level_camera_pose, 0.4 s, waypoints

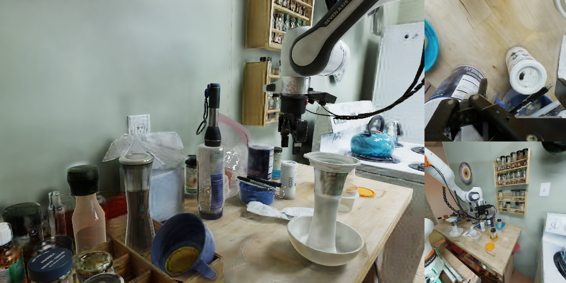R 242 191 812, 1 100 2, 15 2 -99, 77. Camera 339, 0 21 98, 100 -2 0
R560548453501600502515502401077

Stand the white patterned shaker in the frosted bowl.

R561548449500600500519500402077
